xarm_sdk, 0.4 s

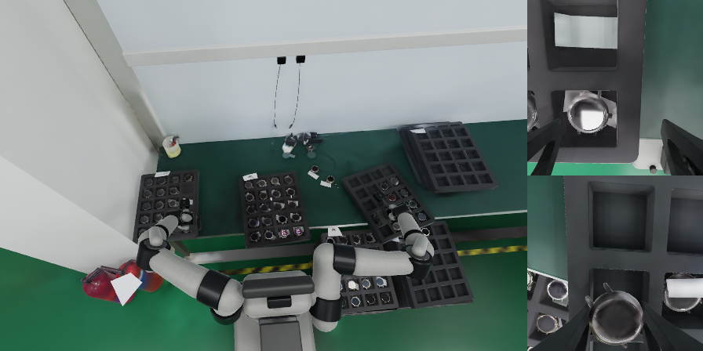R 333 -544 54, 26 8 -96, 33 -94 1, 39. L 375 363 49, 21 1 -98, 2 -100 -1, 80. Camera -90 33 1316, 49 -3 -87, -9 -100 -1
right.set_servo_cartesian([332.5, -543.7, 53.7, 179.5, -15.7, 19.5])
right.set_gripper_position(367)
left.set_servo_cartesian([375.3, 363.2, 49.0, -179.6, -12.0, 0.8])
left.set_gripper_position(754)

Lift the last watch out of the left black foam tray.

right.set_servo_cartesian([334.4, -544.3, 53.4, 179.9, -16.0, 20.6])
right.set_gripper_position(263)
left.set_servo_cartesian([378.2, 364.1, 44.4, -177.9, -12.1, 0.5])
left.set_gripper_position(757)
